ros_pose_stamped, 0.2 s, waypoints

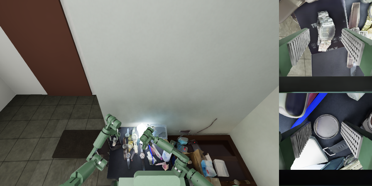R 467 -18 14, 3 5 -100, -82 57 0, 51. L 488 282 133, 0 0 -100, 10 -100 0, 54. Camera -54 68 1280, 71 -1 -71, 0 -100 2
right_pose: {position: {x: 0.4671, y: -0.0177, z: 0.0145}, orientation: {x: -0.465, y: 0.885, z: 0.012, w: 0.026}}
right_gripper: {position: 0.0509}
left_pose: {position: {x: 0.4884, y: 0.2820, z: 0.1328}, orientation: {x: -0.999, y: -0.050, z: 0.002, w: 0.001}}
left_gripper: {position: 0.0538}

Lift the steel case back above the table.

right_pose: {position: {x: 0.4671, y: -0.0177, z: 0.0145}, orientation: {x: -0.464, y: 0.885, z: 0.012, w: 0.026}}
right_gripper: {position: 0.0452}
left_pose: {position: {x: 0.4883, y: 0.2822, z: 0.1326}, orientation: {x: -0.999, y: -0.049, z: 0.002, w: 0.002}}
left_gripper: {position: 0.0551}
